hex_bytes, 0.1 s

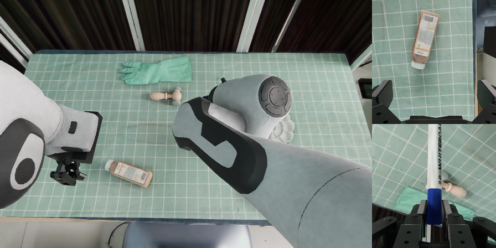R 50 633 358, -29 84 46, -85 0 -53, 14. L -241 550 165, 3 100 1, -9 1 -100, 85. Camera 873, -1 91 41, 100 2 0

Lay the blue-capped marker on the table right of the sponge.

7FD7FD8057FE807801FFF800800800800800800003
